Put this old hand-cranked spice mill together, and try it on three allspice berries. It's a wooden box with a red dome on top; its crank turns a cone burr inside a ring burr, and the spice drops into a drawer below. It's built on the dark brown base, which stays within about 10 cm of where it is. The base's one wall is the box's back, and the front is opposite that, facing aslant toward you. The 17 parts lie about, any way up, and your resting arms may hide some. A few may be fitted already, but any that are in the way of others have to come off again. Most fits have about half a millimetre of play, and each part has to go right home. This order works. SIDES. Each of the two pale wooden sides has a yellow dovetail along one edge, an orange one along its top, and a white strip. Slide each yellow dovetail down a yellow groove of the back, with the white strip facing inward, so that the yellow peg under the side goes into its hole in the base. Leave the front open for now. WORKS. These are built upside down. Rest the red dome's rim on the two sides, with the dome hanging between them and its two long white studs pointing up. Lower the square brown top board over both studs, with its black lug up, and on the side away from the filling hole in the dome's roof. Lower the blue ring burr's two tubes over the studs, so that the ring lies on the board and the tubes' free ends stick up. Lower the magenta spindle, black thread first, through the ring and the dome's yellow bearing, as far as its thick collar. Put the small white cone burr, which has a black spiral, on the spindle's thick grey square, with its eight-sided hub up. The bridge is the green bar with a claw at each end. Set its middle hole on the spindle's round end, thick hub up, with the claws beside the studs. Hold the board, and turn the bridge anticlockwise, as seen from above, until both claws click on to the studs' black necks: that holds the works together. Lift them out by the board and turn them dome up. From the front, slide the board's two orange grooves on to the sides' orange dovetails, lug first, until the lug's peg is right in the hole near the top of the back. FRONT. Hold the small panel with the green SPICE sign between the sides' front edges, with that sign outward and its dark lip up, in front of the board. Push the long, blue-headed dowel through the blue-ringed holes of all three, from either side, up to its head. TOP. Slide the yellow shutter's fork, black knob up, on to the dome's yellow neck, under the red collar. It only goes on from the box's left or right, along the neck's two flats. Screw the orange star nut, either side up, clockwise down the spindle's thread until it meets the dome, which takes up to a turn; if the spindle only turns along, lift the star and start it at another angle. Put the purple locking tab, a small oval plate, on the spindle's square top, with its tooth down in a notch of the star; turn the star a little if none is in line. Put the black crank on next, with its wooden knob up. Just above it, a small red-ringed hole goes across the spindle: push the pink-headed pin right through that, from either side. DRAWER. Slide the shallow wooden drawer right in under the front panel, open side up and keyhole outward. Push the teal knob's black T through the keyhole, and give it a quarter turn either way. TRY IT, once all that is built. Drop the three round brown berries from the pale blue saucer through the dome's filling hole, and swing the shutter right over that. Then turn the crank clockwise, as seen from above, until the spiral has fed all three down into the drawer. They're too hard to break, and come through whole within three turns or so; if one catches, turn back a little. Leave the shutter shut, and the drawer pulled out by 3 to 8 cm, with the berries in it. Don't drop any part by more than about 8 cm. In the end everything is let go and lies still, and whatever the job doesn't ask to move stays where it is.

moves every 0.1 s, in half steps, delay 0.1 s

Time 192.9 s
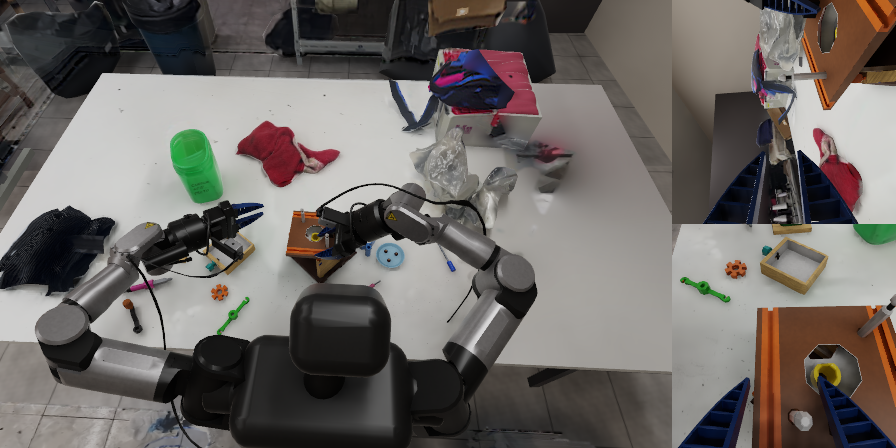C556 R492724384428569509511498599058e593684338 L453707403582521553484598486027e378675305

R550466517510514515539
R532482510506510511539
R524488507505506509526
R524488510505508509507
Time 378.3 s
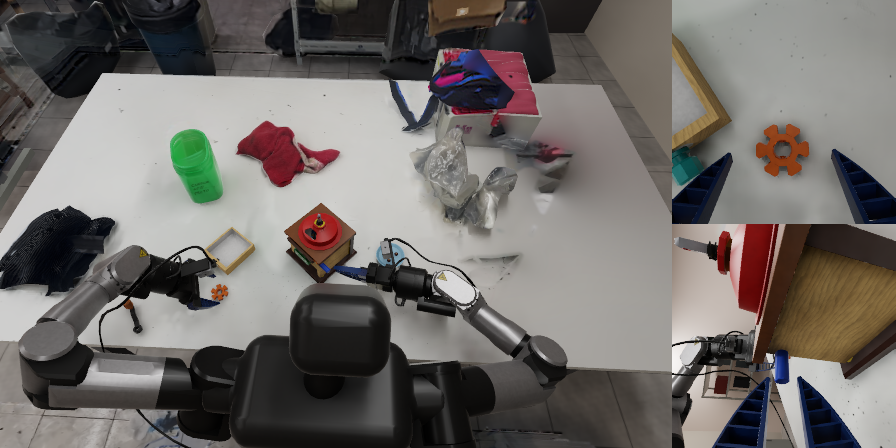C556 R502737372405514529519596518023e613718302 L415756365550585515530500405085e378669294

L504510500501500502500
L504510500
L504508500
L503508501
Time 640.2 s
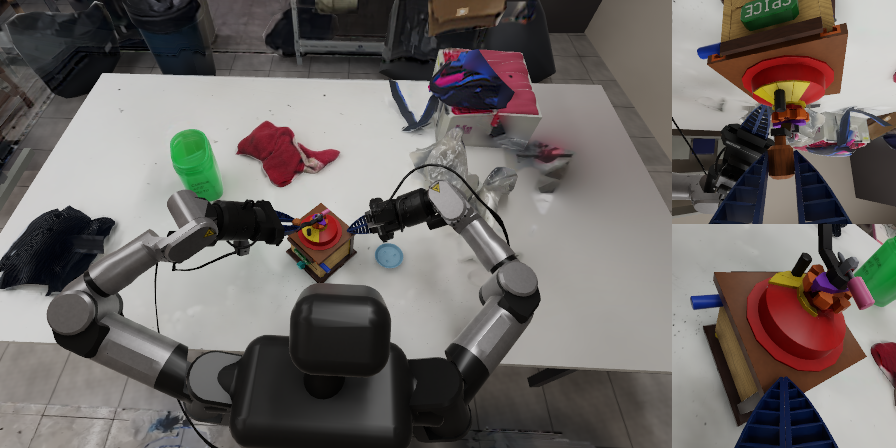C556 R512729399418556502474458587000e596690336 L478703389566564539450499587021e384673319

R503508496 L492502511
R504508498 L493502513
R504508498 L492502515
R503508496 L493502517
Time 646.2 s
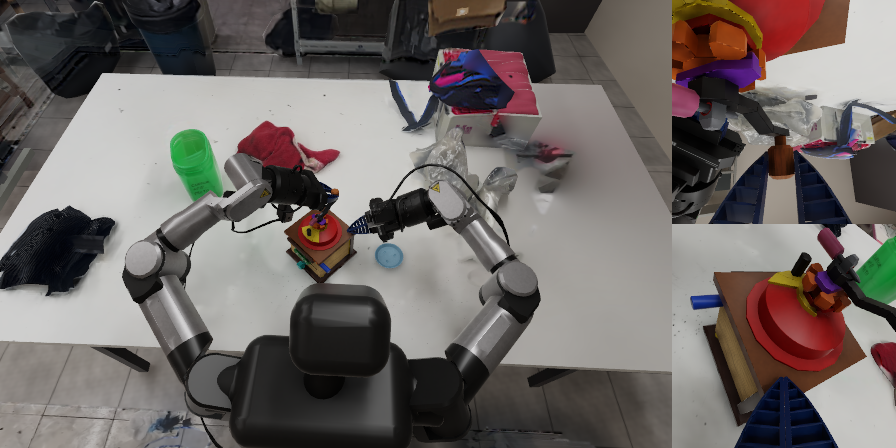C556 R512729399417556502474458587000e596690336 L504704413566565538450500586021e409679347

R503508496 L516498487e505508504
R504508498 L513498486
R504508498 L511498487
R503508496 L511498487
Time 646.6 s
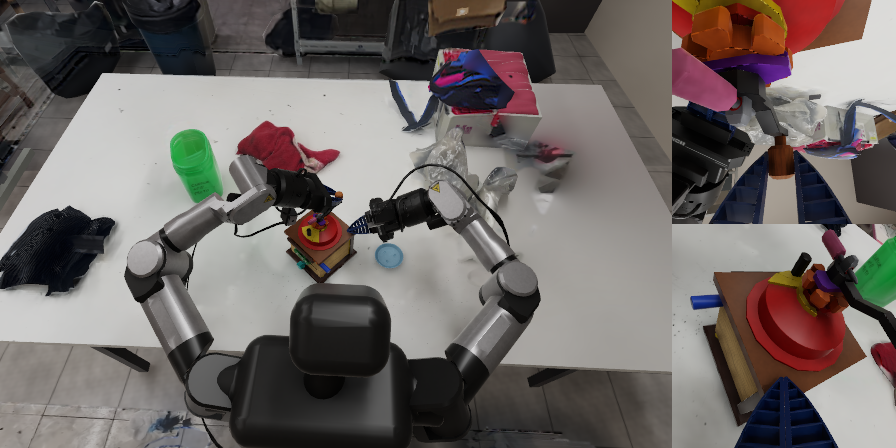C556 R512729399417556502474458587000e596690336 L506704411566565538450500587021e409679348

R503508496 L510498488
R504508498 L510496488
R504508498 L508496489
R503508496 L505496493
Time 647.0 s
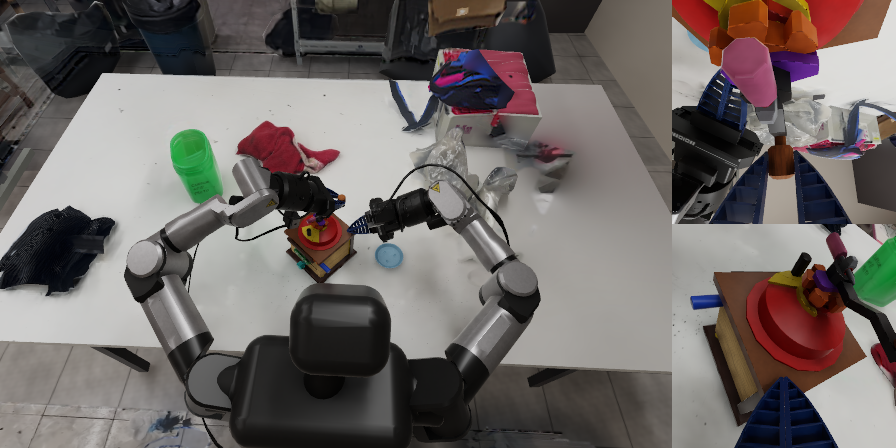C556 R512729399417556502474458587000e596690336 L508704408566565538450500587021e409679347

R503508496 L503498494
R504508498 L503498494
R504508498 L505498493
R503508496 L505498493
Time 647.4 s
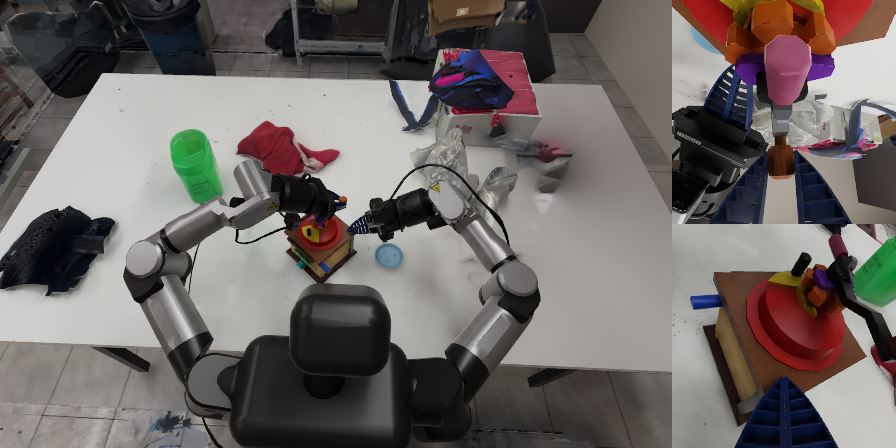C556 R512729399417556502474458587000e596690336 L509704407566565538450500587021e409679347

R503508496 L504498491
R504508498 L502498492
R504508498 L502498492
R503508496 L504498491
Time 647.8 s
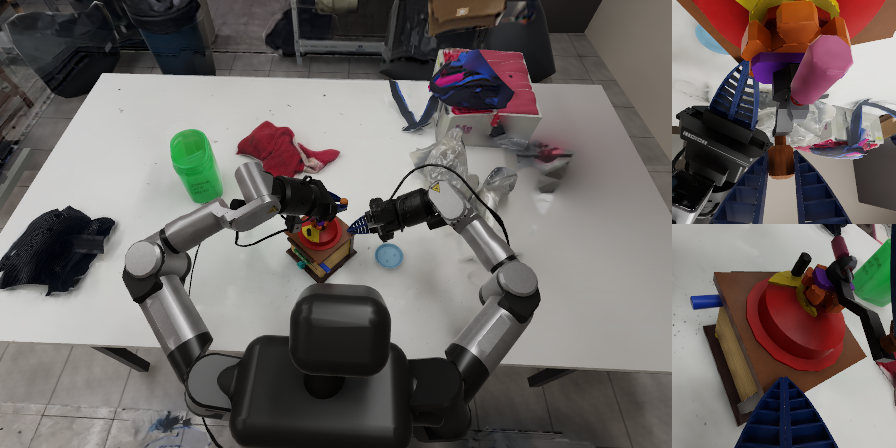C556 R512729399417556502474458587000e596690336 L509704405566565538450500587021e409678347

R503508496 L504498491
R504508498 L504498491
R504508498 L503498496
R503508496
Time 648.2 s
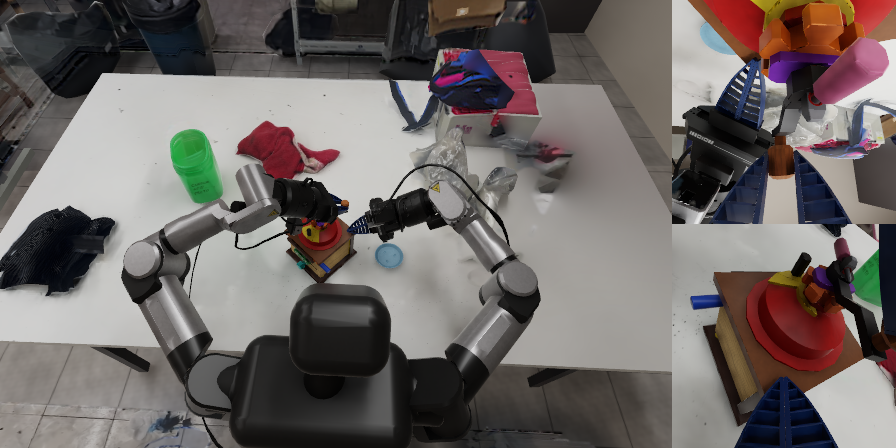C556 R512729399417556502474458587000e596690336 L510704404566565538450500587021e408678347

R503508496
R504508498
R504508498
R503508496
R503508496
R504508498
R504508498
R503508496 L502498492
R503508496 L502498483
R504508498 L502500478
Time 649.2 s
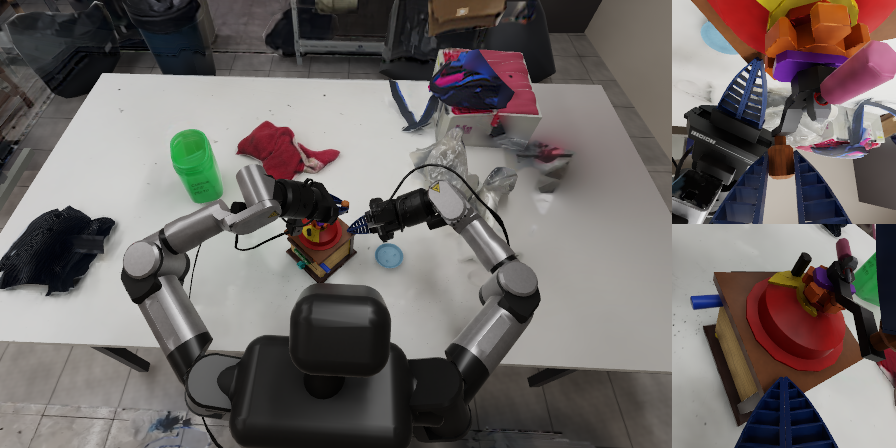C556 R512729399417556502474458587000e596690336 L510704403566565538450500587021e408678346

R504508498 L501500481
R503508496 L501500486
R503508496 L499500485
R504508498 L498500483
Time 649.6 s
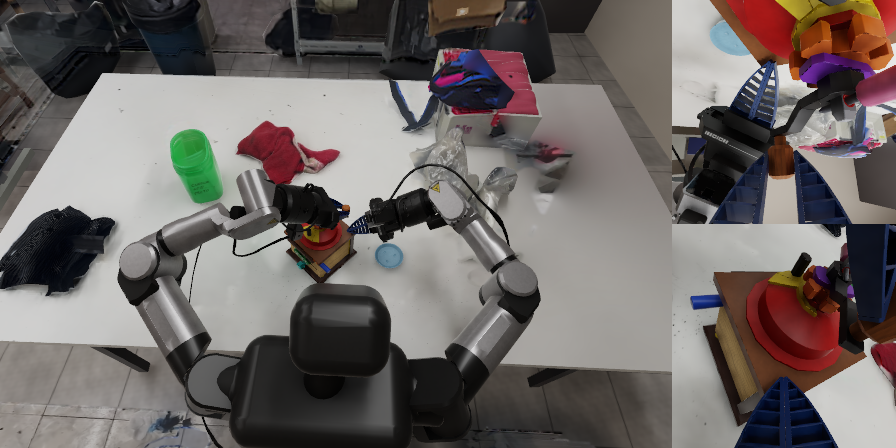C556 R512729399417556502474458587000e596690336 L510704399566565538450499587021e407677345

R504508498 L497500481
R503508496 L498500479
R503508496 L498500483
R504508498 L496500484
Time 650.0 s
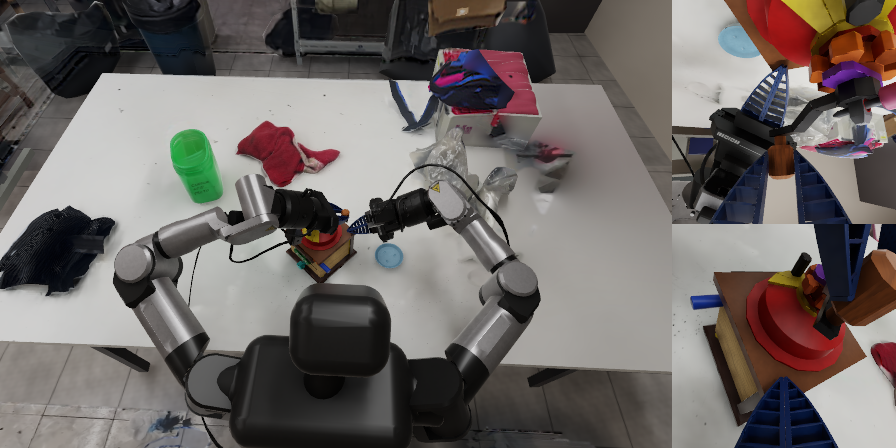C556 R512729399417556502474458587000e596690336 L510704396566565538450499587021e405676344

R504508498 L495500482
R503508496 L494500480
R503508496 L492500481
R504508498 L494500485
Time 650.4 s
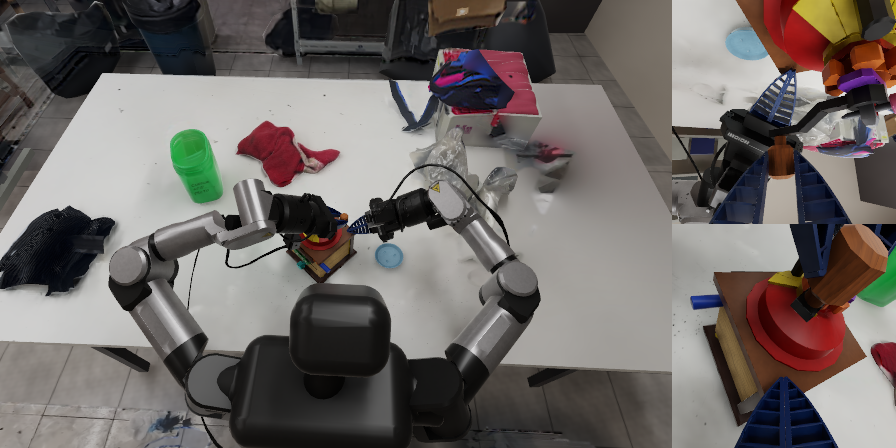C556 R512729399417556502474458587000e596690336 L509704393566565538450499587021e404676343

R504508498 L493500486
R503508496 L490500485
R503508496 L489500483
R504508498 L488500482e487510493
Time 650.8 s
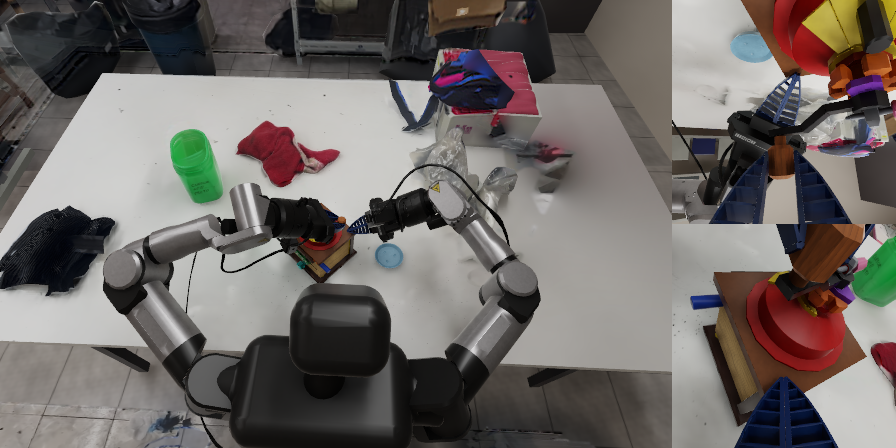C556 R512729399417556502474458587000e596690336 L507704389566565539450499587021e401675341

R504508498 L490500485e490510494
R503508496 L489502488
R503508496 L486502487
R504508498 L485502485
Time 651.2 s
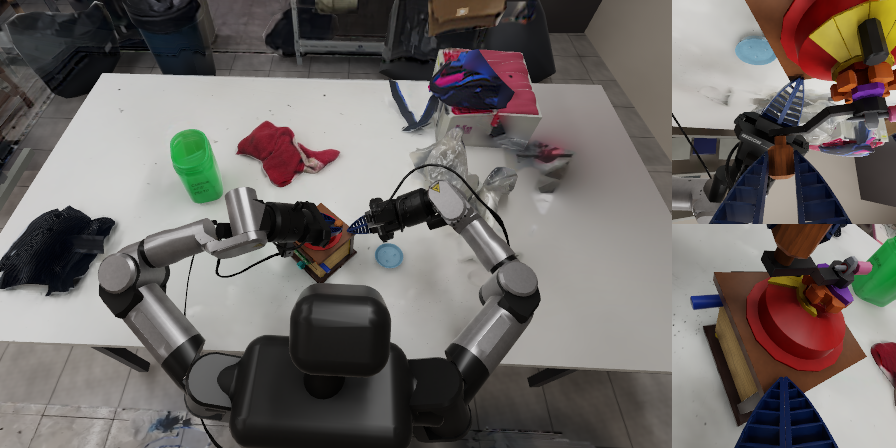C556 R512729399417556502474458587000e596690336 L505704387566565539450499587021e399676339

R504508498 L485502485
R503508496 L487502489
R503508496 L486502491
R504508498 L485502490
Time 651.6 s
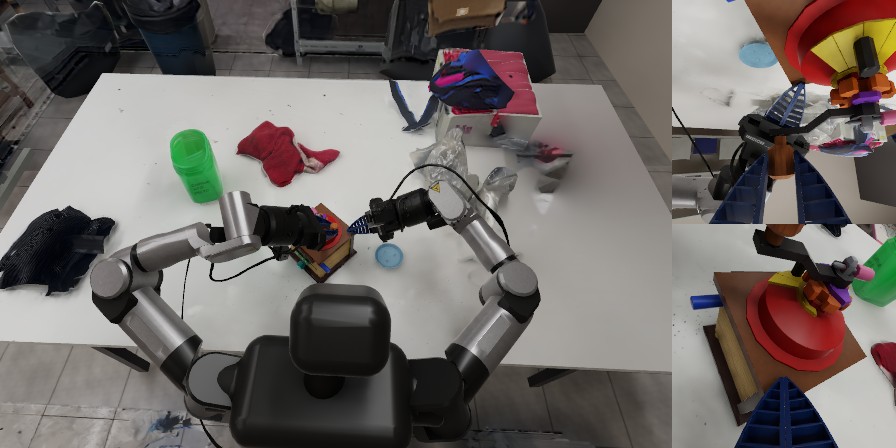C556 R512729399417556502474458587000e596690336 L502704384566564539450499587021e396676337

R504508498 L483502489
R503508496 L481502490
R503508496 L486502491
R504508498 L485502492
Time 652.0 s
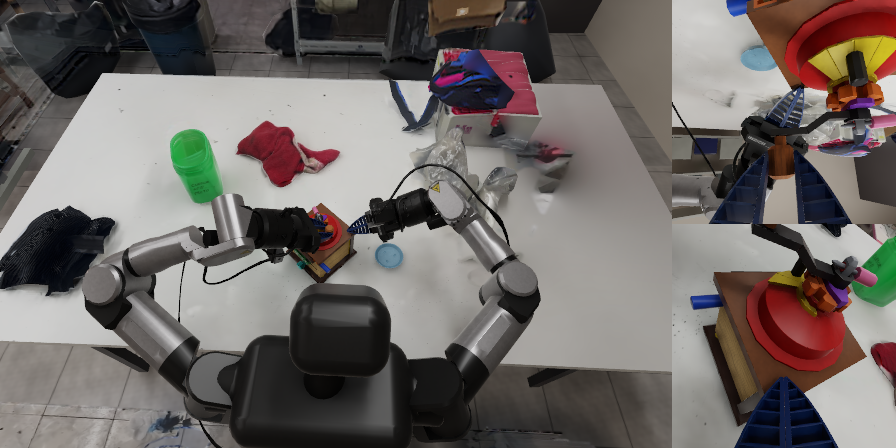C556 R512729399417556502474458587000e596690336 L499703383566564539450499587021e393676334

R504508498 L483502493
R503508496 L479502495
R503508496 L481502494
R504508498 L484502495
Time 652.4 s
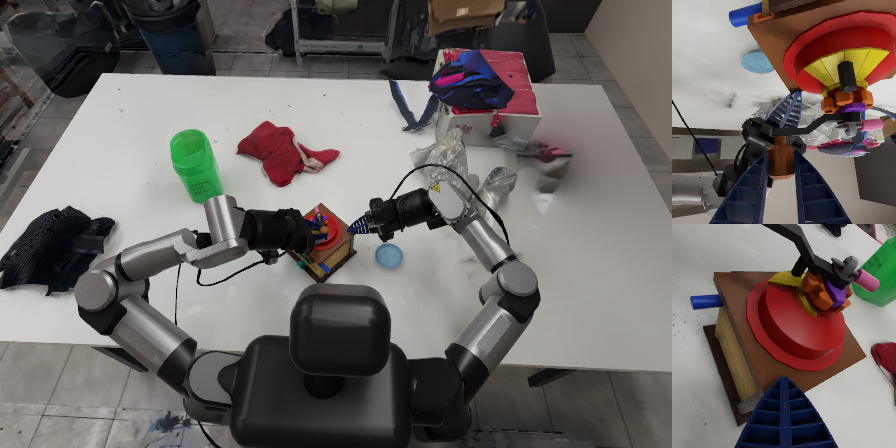C556 R512729399417556502474458587000e596690336 L496703382566564539450499587021e391676331

R504508498 L485502497
R503508496 L481502499
R503508496 L478502498
R504508498 L478502498
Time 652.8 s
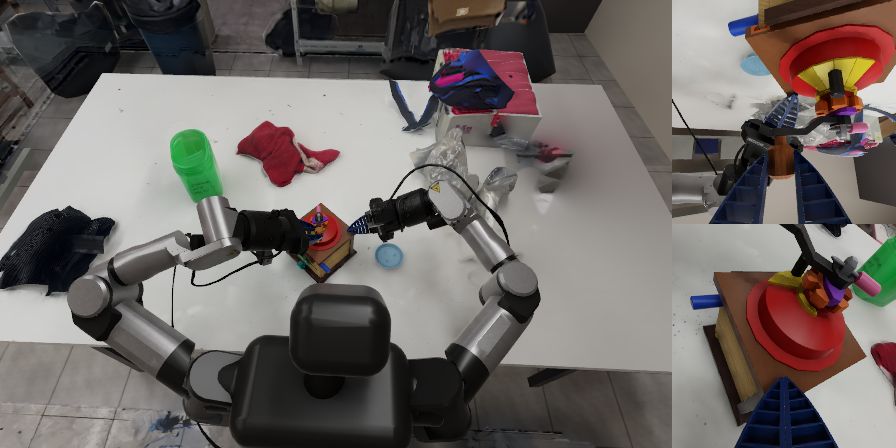C556 R512729399417556502474458587000e596690336 L492703381566564539450499587021e388675328

R504508498 L484504499
R503508496 L485504501e492510493
R503508496 L483502502
R504508498 L480502504
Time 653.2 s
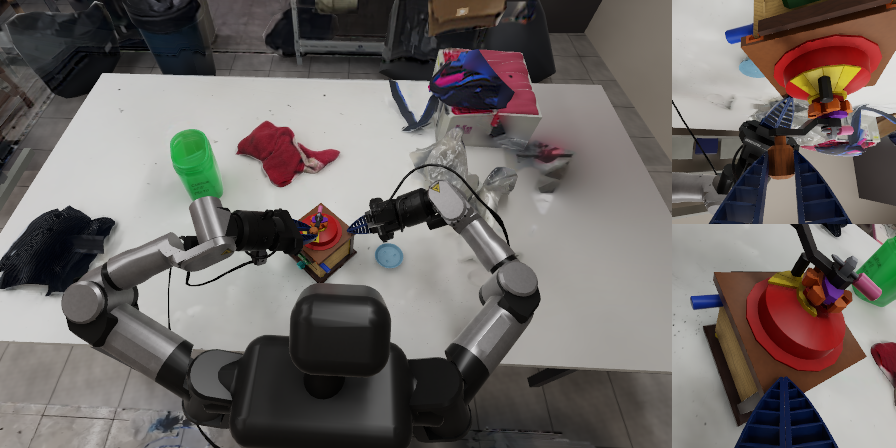C556 R512729399417556502474458587000e596690336 L489703382566564539451499587021e386676325

R504508498 L478502505
R503508496 L481502503
R503508496 L485504506
R504508498 L483504507
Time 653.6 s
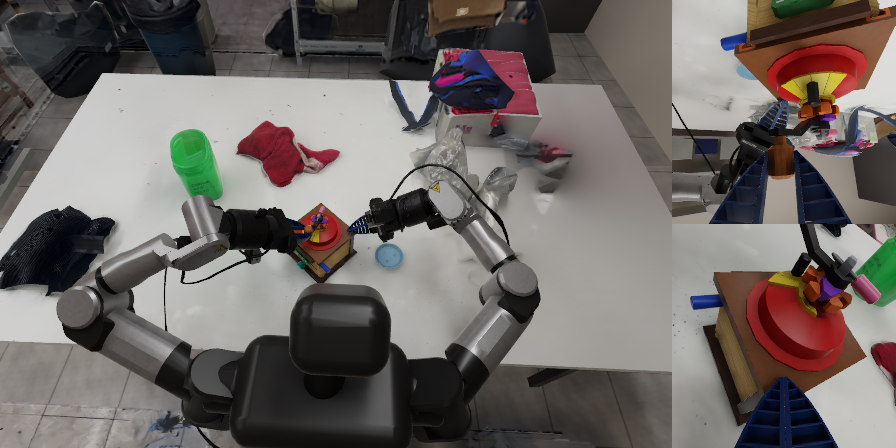C556 R512729399417556502474458587000e596690336 L486703382566564539451499587021e385676323

R504508498 L481502508
R503508496 L481502510
R503508496 L484502508
R504508498 L484502508
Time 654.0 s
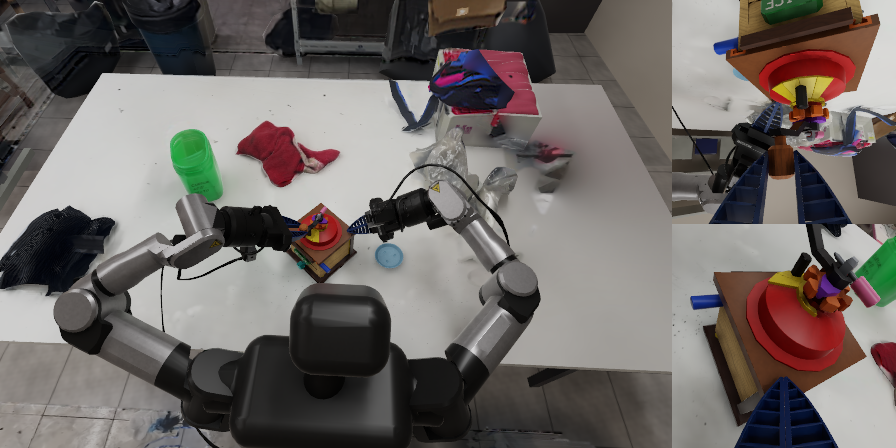C556 R512729399417556502474458587000e596690336 L483703384566564539451499587021e384676321

R504508498 L485502510
R503508496 L484502513
R503508496 L484502513
R504508498 L485502510
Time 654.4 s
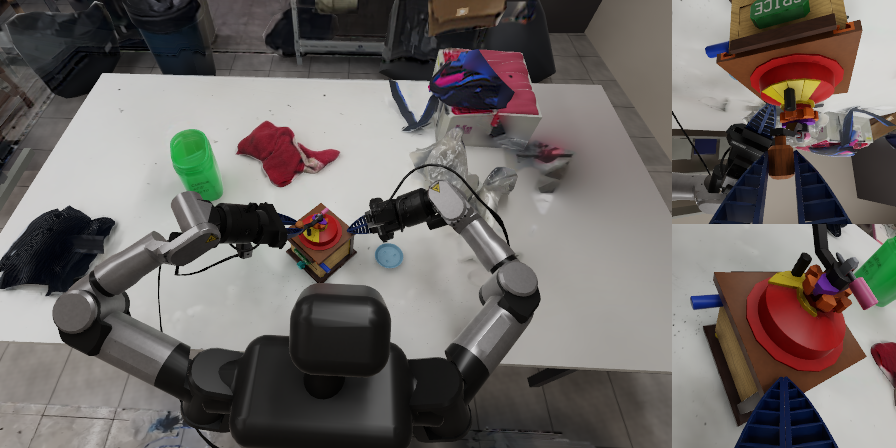C556 R512729399417556502474458587000e596690336 L480703386566564538451499587021e384677321

R504508498 L488502511
R503508496 L489502513
R503508496 L488502516
R504508498 L490502515
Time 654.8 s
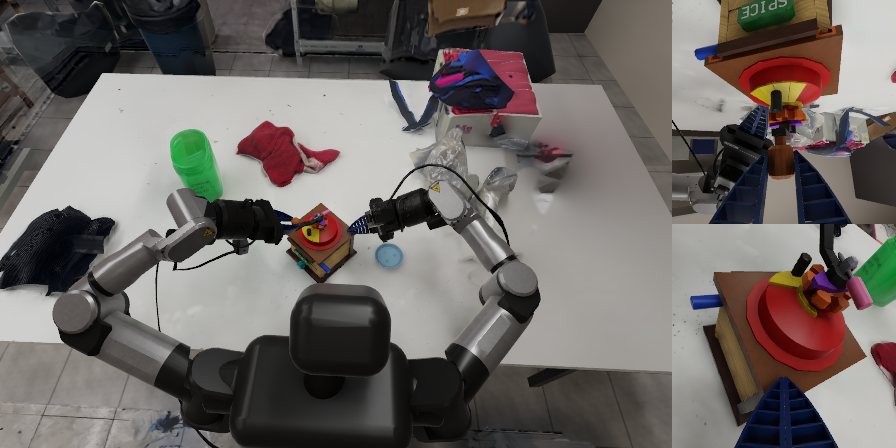C556 R512729399417556502474458587000e596690336 L477703389566564539450498587021e383677321

R504508498 L492502511
R503508496 L495504512
R503508496 L494504514
R504508498 L493504517
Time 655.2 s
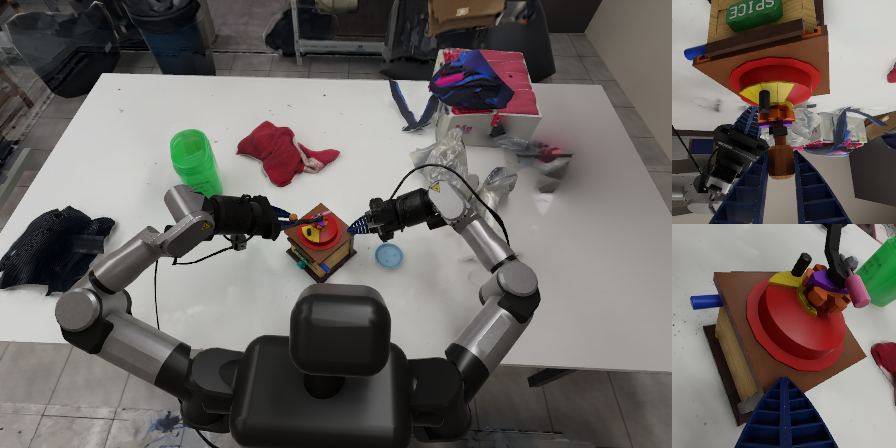C556 R512729399417556502474458587000e596690336 L476703392566564539450498587021e384678322

R504508498 L493504517
R503508496 L496504514
R503508496 L498502513e505516513
R504508498 L497502515e507518517
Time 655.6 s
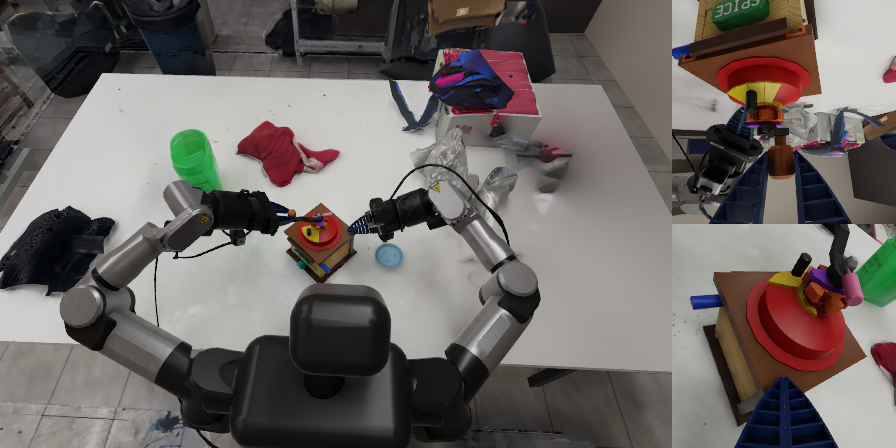C556 R512729399417556502474458587000e596690336 L475703396566564539450499587021e385679324

R504508498 L499502519
R503508496 L499502519
R503508496 L499502514
R504508498 L500502513
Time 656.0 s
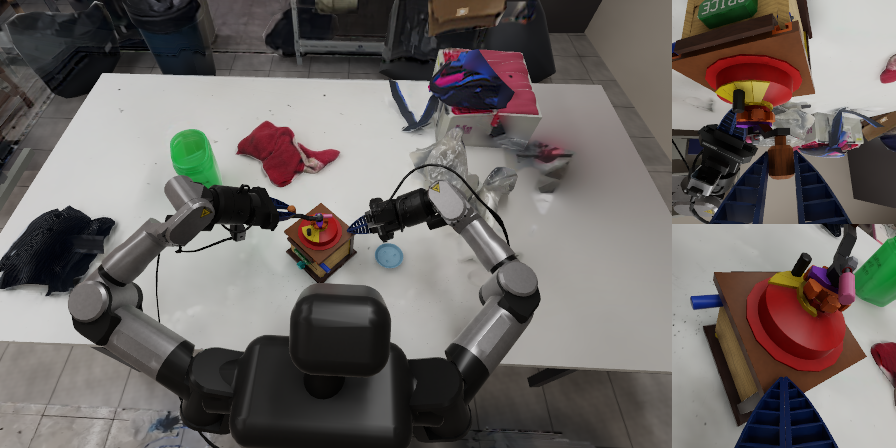C556 R512729399417556502474458587000e596690336 L474703399566564539450499587021e386681327

R504508498 L502502517
R503508496 L503502519
R503508496 L503502519
R504508498 L503502514
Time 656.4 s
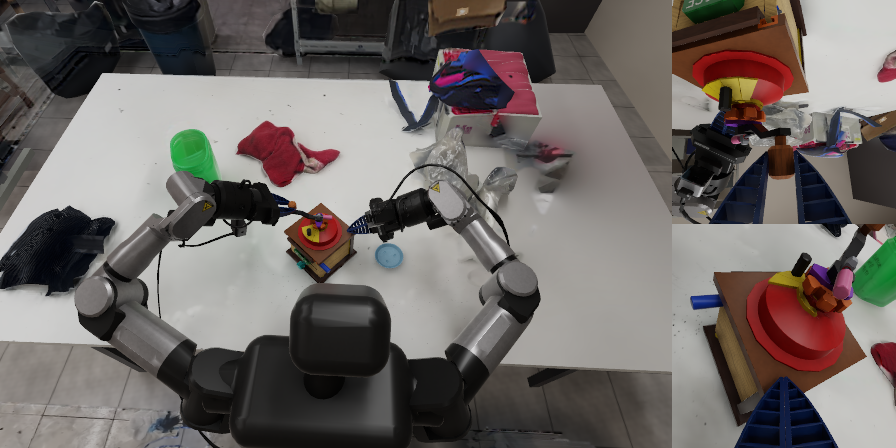C556 R512729399417556502474458587000e596690336 L475703402566564539450499587021e388682330

R504508498 L505502513
R503508496 L506502515
R503508496 L507502517
R504508498 L508502516
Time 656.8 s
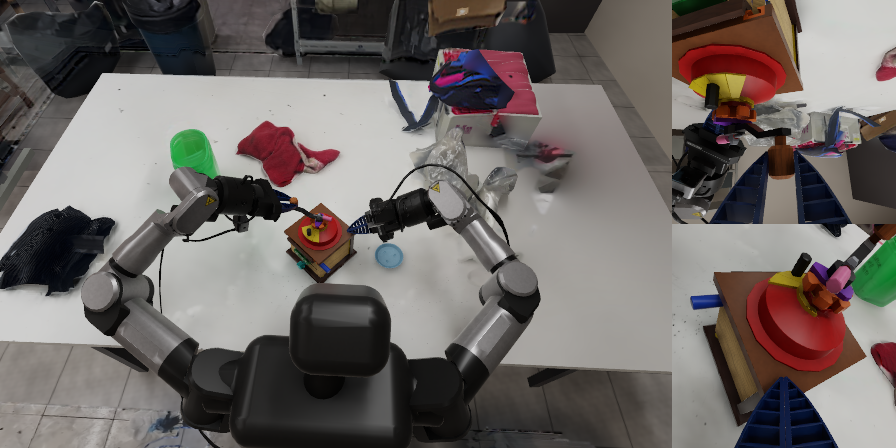C556 R512729399417556502474458587000e596690336 L476703406566564539450499587021e390683333

R504508498 L507502512
R503508496 L508502511
R503508496 L510500515
R504508498 L513500516
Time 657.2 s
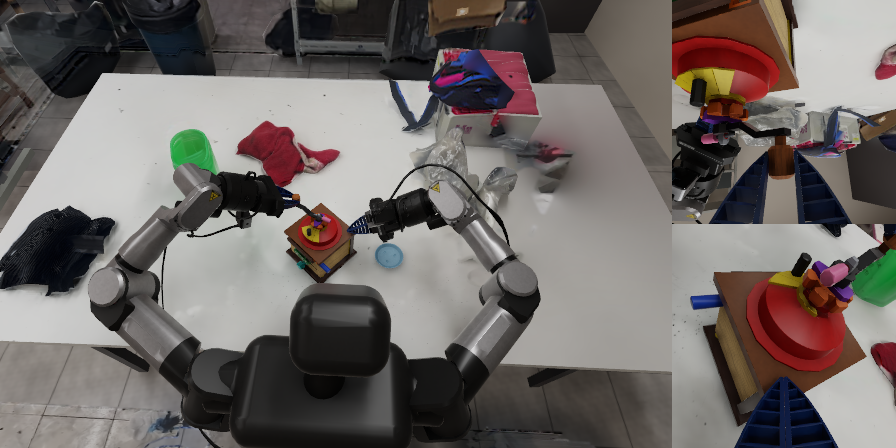C556 R512729399417556502474458587000e596690336 L477704409566565539450499587021e392684335

R504508498 L512502514
R503508496 L510502510
R503508496 L510502510
R504508498 L513502511
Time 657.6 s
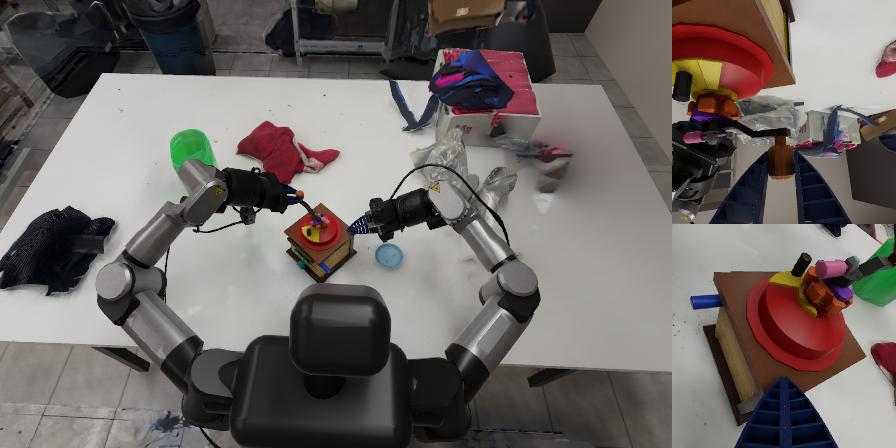C556 R512729399417556502474458587000e596690336 L479704412566564539450499587021e395684338

R504508498 L515502510
R503508496 L515502510
R503508496 L514502509
R504508498 L514502509
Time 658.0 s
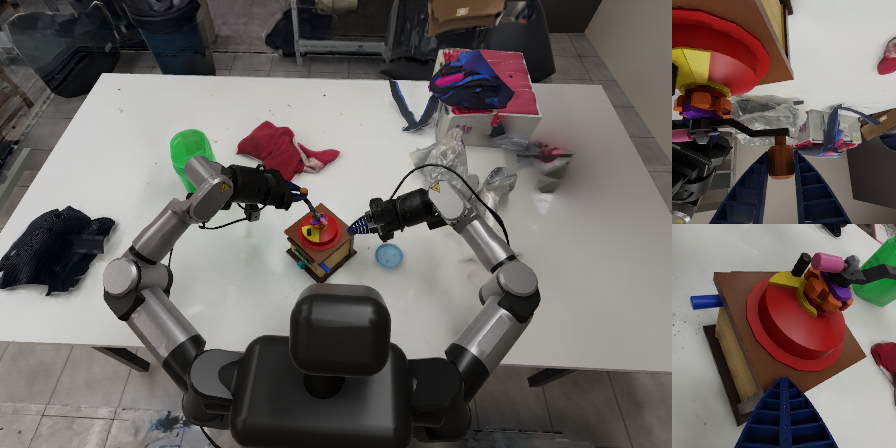C556 R512729399417556502474458587000e596690336 L482704414566564539450499587021e398684341

R504508498 L515502508
R503508496 L517500507
R503508496 L517500507e516512514
R504508498 L514502506e513512511
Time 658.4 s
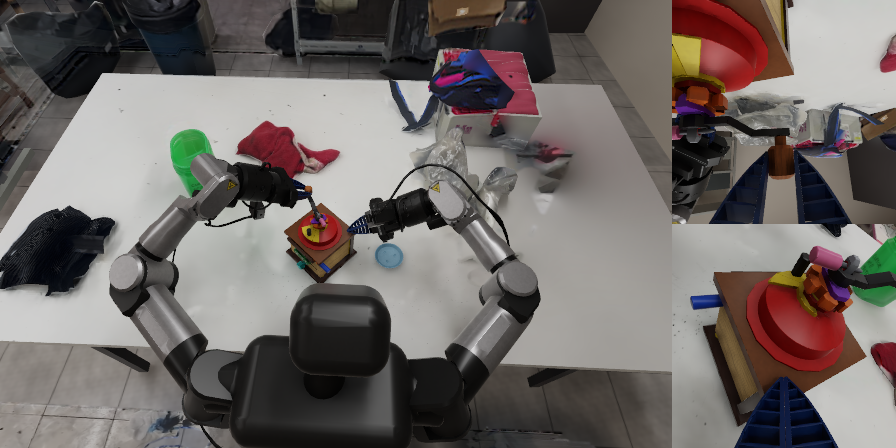C556 R512729399417556502474458587000e596690336 L485704416566565539450499587021e400684342

R504508498 L515500503
R503508496 L517500502
R503508496 L522500502
R504508498 L521500505
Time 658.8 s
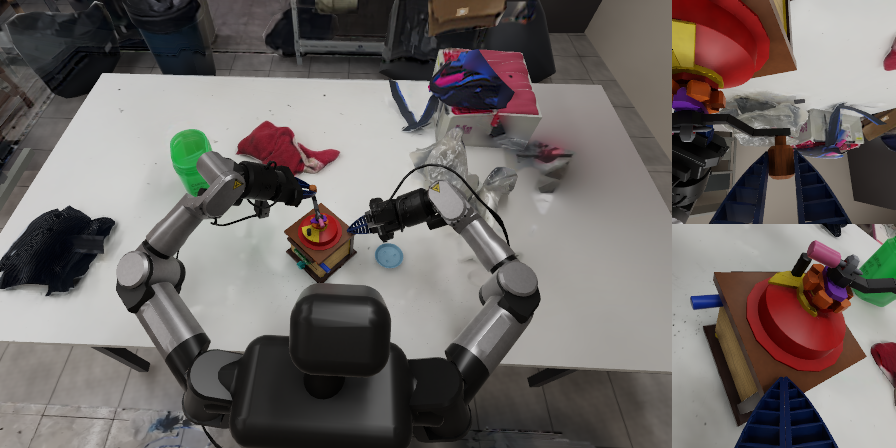C556 R512729399417556502474458587000e596690336 L488704417566565538450499587021e403685345

R504508498 L515500503
R503508496 L516500501
R503508496 L520500499
R504508498 L522500499
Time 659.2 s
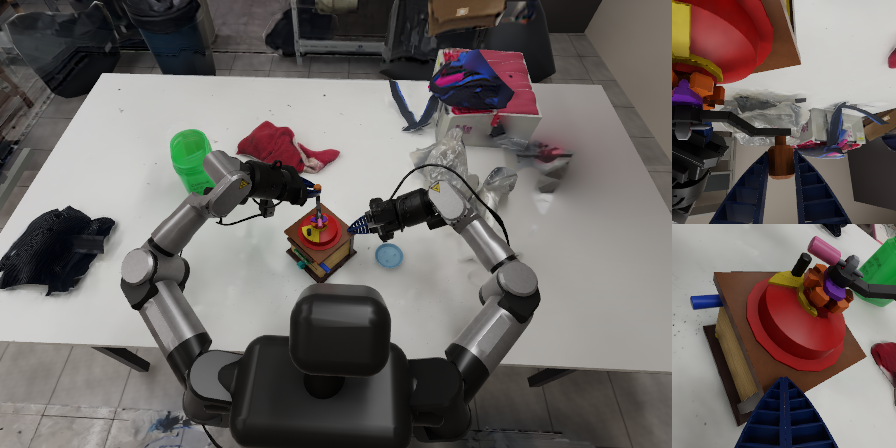C556 R512729399417556502474458587000e596690336 L492704417566565539450499587020e405685346

R504508498 L522500499
R503508496 L517500498
R503508496 L516500496
R504508498 L520500494
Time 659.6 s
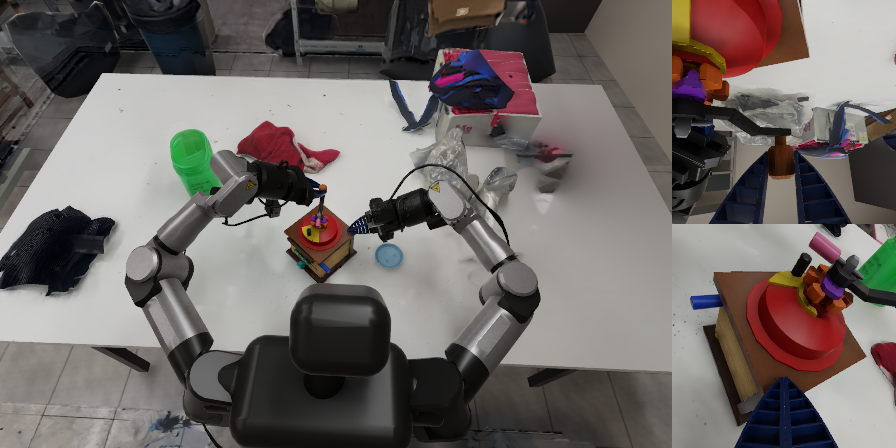C556 R512729399417556502474458587000e596690336 L495704417566565538450499587020e407685347

R504508498 L523498492
R503508496 L521498493
R503508496 L517500493
R504508498 L518500491
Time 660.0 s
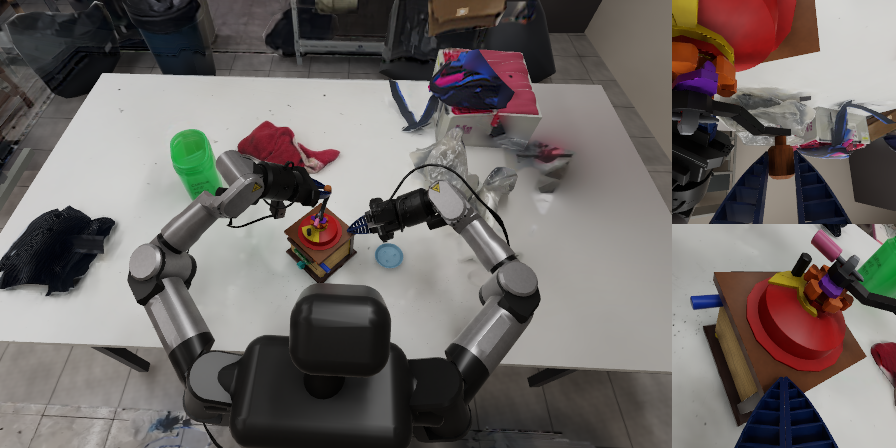C556 R512729399417556502474458587000e596690336 L499704416566565539450499587020e409685348

R504508498 L519500490
R503508496 L520498487
R503508496 L518498488
R504508498 L515500490e507510505
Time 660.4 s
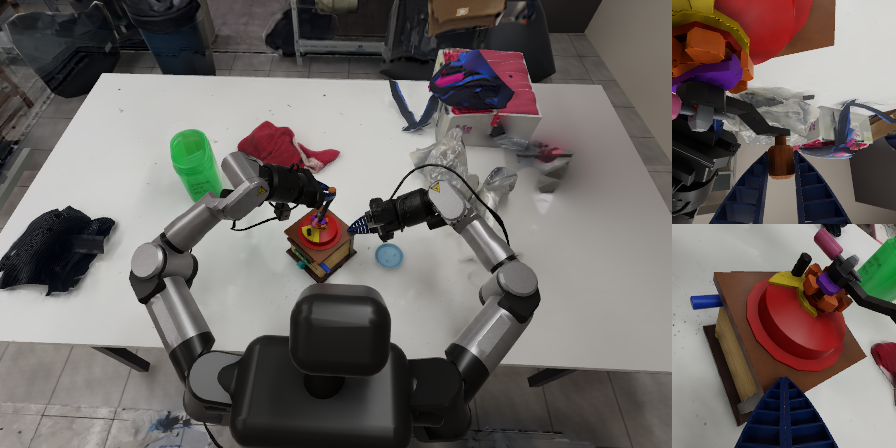C556 R512729399417556502474458587000e596690336 L502704415566565539450499586020e409685349

R504508498 L517500489e505510504
R503508496 L517498484
R503508496 L517500484
R504508498 L517500484
